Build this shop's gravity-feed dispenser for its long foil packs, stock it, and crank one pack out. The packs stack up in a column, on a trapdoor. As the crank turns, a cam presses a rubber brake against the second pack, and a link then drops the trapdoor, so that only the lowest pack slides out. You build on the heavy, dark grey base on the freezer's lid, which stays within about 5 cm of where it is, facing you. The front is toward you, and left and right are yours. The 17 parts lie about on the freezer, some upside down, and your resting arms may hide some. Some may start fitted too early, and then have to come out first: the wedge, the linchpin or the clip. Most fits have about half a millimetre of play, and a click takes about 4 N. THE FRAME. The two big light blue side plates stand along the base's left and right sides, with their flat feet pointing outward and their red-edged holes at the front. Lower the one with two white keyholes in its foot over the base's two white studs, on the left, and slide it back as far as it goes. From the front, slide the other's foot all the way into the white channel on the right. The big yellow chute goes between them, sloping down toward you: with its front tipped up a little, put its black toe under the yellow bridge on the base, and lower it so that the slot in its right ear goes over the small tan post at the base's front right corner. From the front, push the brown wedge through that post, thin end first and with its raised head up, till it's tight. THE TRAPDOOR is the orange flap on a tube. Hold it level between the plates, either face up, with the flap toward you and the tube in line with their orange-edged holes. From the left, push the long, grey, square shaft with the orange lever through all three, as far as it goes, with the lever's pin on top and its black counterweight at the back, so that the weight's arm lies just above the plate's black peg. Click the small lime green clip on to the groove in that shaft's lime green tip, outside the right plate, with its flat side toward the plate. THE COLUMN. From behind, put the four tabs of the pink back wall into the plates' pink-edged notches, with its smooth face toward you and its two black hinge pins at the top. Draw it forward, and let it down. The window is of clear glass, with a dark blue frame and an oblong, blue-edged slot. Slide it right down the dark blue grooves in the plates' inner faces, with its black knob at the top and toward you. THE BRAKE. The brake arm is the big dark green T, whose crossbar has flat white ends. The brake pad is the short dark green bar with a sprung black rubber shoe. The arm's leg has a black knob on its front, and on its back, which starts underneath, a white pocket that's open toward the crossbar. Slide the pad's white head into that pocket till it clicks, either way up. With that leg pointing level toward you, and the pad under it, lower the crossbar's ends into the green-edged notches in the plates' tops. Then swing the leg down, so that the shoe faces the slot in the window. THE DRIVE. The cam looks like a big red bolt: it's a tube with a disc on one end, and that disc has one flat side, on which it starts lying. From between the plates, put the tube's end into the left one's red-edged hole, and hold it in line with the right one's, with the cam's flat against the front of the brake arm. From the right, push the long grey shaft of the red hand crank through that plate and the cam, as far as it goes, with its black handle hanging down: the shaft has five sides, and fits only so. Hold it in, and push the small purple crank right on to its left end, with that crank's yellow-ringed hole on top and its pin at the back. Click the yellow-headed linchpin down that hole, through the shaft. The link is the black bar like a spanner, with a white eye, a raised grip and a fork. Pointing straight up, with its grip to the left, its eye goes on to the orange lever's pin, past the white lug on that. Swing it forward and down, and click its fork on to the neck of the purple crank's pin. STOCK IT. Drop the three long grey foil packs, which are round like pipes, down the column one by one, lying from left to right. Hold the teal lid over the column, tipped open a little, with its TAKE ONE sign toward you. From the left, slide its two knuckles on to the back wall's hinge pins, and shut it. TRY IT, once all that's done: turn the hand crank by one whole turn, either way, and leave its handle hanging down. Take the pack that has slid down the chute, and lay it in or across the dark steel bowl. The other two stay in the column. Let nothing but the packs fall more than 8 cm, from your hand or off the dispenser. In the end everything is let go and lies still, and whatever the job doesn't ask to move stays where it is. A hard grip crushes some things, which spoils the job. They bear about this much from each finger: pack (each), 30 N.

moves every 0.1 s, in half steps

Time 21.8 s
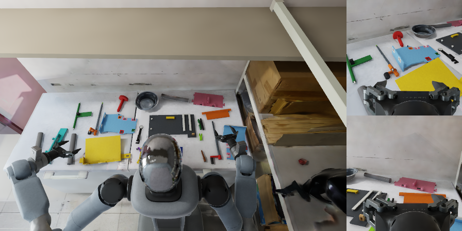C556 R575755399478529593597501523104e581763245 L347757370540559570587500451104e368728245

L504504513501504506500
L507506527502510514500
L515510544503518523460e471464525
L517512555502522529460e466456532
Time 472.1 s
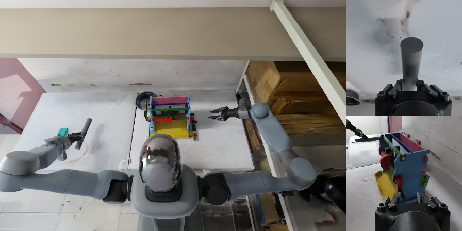C556 R554741412422555530536500593040e627692301 L346771400508569572401499512031e366650293

L554472535502518502500
L554470535502518502500
L554472535502516500500
L554472533502516500500
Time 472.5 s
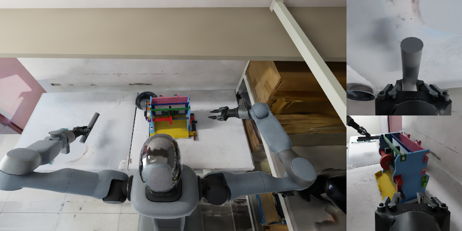C556 R554741412422555530536500593040e627692301 L355766407515568572403498523031e367649294

L557470531502518502500
L554470533504518502500
L554470533504516502500
L555472531502516502500
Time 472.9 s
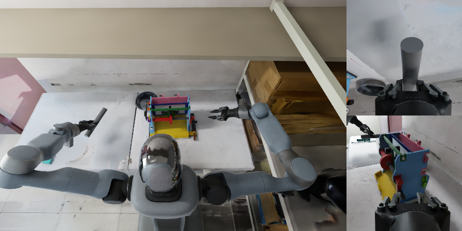C556 R554741412422555530536500593040e627692301 L369759414524566571407495537031e368648296

L557470529502518502500
L555470529504516502500e510490519
L553468531504516502500e512488520
L557468529504516501500
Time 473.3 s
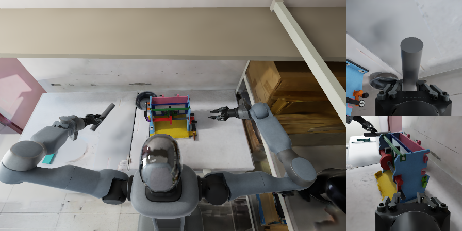C556 R554741412422555530536500593040e627692301 L381752420533565569412493548031e370646299

L553468527504516502500
L553468527504516502500
L553468527504516502500
L553468525504516502500
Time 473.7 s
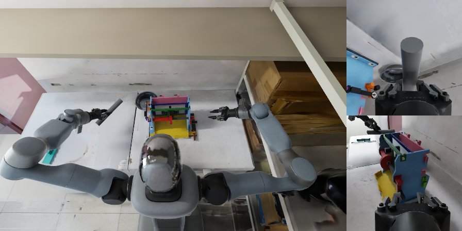C556 R554741412422555530536500593040e627692301 L393746426540564566419491558031e371645302

L555466525504516502500
L553466525504516502500
L553466525505516505500
L553466525505514505500
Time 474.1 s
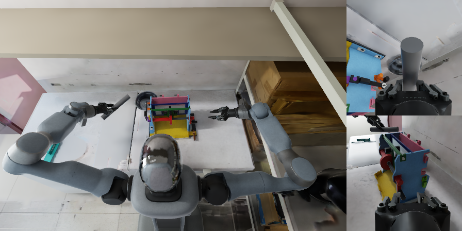C556 R554741412422555530536500593040e627692301 L405738430546563563427487567031e373644306

L556466521504514502500
L556466521504514502500
L556466521506516503500
L556466519506516503500
